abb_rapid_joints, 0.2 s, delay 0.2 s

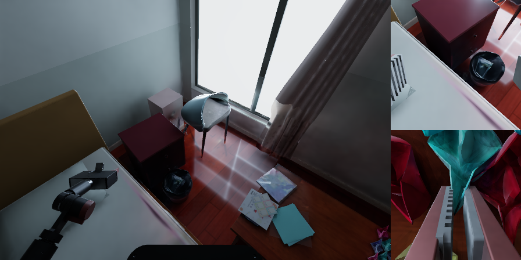R joints 76 -73 -33 -61 24 65 -23, 106 -674 36, 5 -4 -100, -68 -73 0, 6. L joints -79 -89 103 -102 15 43 -20, 551 390 217, 75 -1 -66, 1 -100 2, 70. Torso joints 308. Base. Camera 106 0 951, 69 0 -72, 0 -100 0
T_ROB_R: MoveAbsJ [75.6,-73.5,-33.0,-61.3,24.5,65.2,-22.5], vmax, fine, tool0;
T_ROB_R: g_MoveTo 6.3;
T_ROB_L: MoveAbsJ [-78.9,-88.7,103.3,-101.6,15.3,43.1,-20.5], vmax, fine, tool0;
T_ROB_L: g_MoveTo 70.0;
Set_torso [308.0];
Set_base [0.0,0.0,0.0];

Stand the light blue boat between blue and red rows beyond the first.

T_ROB_R: MoveAbsJ [75.5,-73.5,-33.0,-62.4,24.5,66.0,-22.5], vmax, fine, tool0;
T_ROB_R: g_MoveTo 4.3;
